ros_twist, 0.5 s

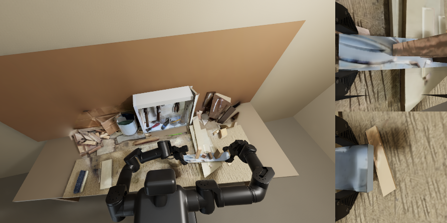R 319 -572 62, 0 24 -97, -100 3 0, 80. L 330 -217 63, -1 -51 -86, -100 3 0, 69. Camera -57 -53 1244, 63 -3 -77, -8 -100 -3

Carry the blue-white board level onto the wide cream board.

right_twist: {linear: {x: 0.001, y: -0.020, z: 0.037}, angular: {x: -0.01, y: -0.01, z: 0.01}}
right_gripper: {position: 0.108}
left_twist: {linear: {x: 0.003, y: 0.023, z: 0.020}, angular: {x: 0.01, y: -0.01, z: 0.01}}
left_gripper: {position: 0.108}
